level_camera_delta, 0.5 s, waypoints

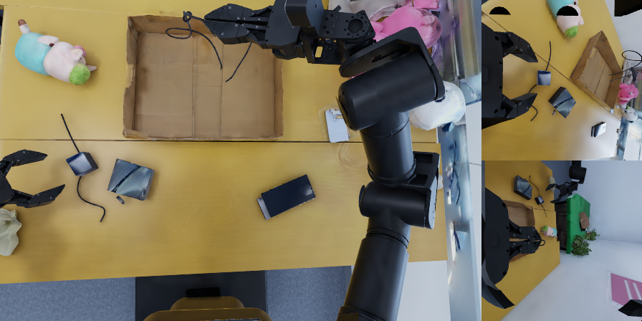R 18 519 298, -83 48 28, 25 -13 96, 3. L -380 826 37, 52 80 31, 52 0 -86, 85. Camera 912, 13 99 9, 99 -13 0

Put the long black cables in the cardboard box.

R459691485492497474497 L500500500500500500499
